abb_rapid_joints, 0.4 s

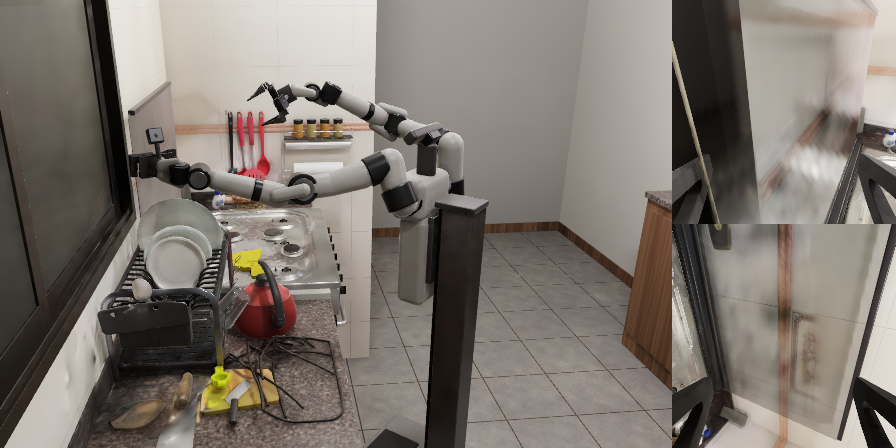R joints -90 18 -39 -94 -11 24 -58, 571 161 538, 68 57 -47, 34 33 88, 89. L joints -62 35 29 -38 12 15 -62, 686 521 439, 95 -32 6, -32 -95 -1, 90. Torso joints 665. Base. Camera -806 1607 870, 56 -76 -34, -81 -59 0
T_ROB_R: MoveAbsJ [-90.1,17.6,-38.8,-94.0,-11.0,23.8,-57.7], vmax, fine, tool0;
T_ROB_R: g_MoveTo 89.0;
T_ROB_L: MoveAbsJ [-61.9,34.9,28.6,-37.7,12.2,14.6,-61.7], vmax, fine, tool0;
T_ROB_L: g_MoveTo 90.0;
Set_torso [664.7];
Set_base [0.0,0.0,0.0];

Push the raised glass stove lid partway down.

T_ROB_R: MoveAbsJ [-89.5,17.6,-38.6,-94.0,-11.4,24.1,-57.8], vmax, fine, tool0;
T_ROB_R: g_MoveTo 89.6;
T_ROB_L: MoveAbsJ [-61.6,35.5,28.4,-37.8,13.0,14.6,-66.7], vmax, fine, tool0;
T_ROB_L: g_MoveTo 89.0;
